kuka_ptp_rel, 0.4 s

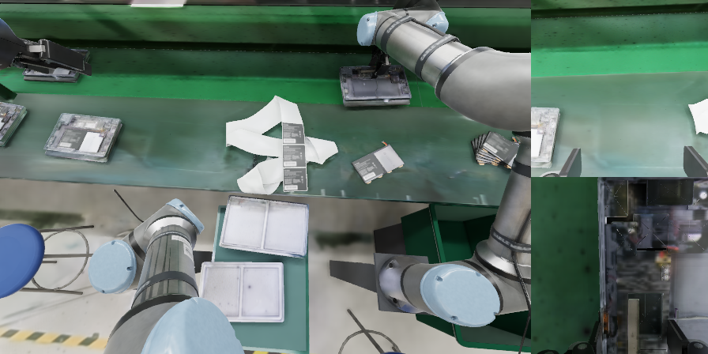R joints -78 -137 -65 -68 90 98, 787 -350 47, 0 0 -100, -100 -8 0, 58. L joints -45 -53 -110 -87 70 43, 370 441 431, 48 0 -88, -2 -100 -1, 87. Camera 51 15 753, 33 6 -94, 7 -100 -4

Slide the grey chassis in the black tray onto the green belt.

R: PTP_REL {A1 -1.75, A2 -3.97, A3 7.35, A4 -3.64, A5 0.21, A6 0.00}
R: GRIP(17.1)
